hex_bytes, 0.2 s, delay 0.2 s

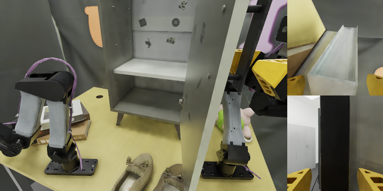R 161 62 236, -90 -40 -18, -20 -1 98, 49. L -536 461 551, -38 24 89, -13 -97 20, 69. Camera 561, 0 46 89, 100 0 0

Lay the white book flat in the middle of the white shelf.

8008008008008008007737FD8047FE7FA8077FC44D
